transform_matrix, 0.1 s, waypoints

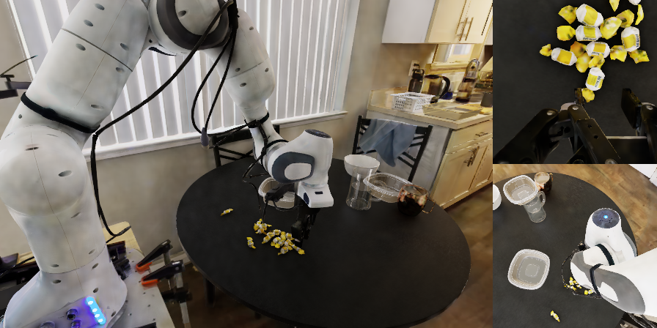R 560 -77 40, -3 2 -100, 94 34 -2, 42. Camera 51 -508 583, 52 75 -41, 82 -57 1
matrix: -0.342 0.939 -0.029 0.560 0.939 0.343 0.016 -0.077 0.025 -0.022 -0.999 0.040; gripper: 0.042

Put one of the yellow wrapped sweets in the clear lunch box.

matrix: -0.283 0.959 -0.006 0.548 0.959 0.283 0.009 -0.077 0.011 -0.003 -1.000 0.018
